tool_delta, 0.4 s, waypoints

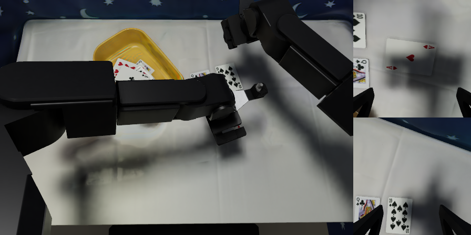R 156 612 431, -12 92 37, 94 -1 34, 66. L 110 660 226, 22 97 7, 32 -1 -95, 99. Camera 734, 0 95 32, 100 0 0

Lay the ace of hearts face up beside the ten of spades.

R478467517496513509524 L454521469502518494501
